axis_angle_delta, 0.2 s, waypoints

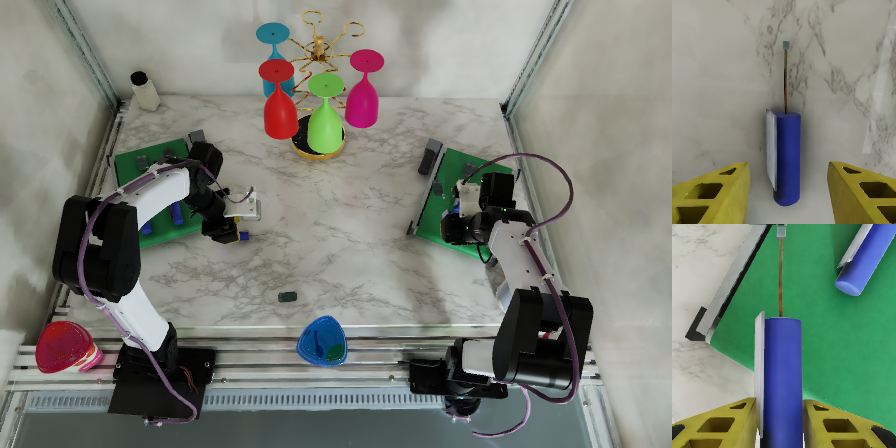R 309 -302 95, 44 15 -88, 15 -98 -9, 22. L 305 202 56, 5 -32 -94, -99 -17 1, 40. Camera -175 -30 946, 49 0 -87, 4 -100 3

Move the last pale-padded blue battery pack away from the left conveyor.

right position: 1.4 -3.8 0.1; rotation: -0.15 -0.12 -0.98 18.3; gripper: 0.0
left rotation: -0.56 0.77 0.30 0.3; gripper: 4.0
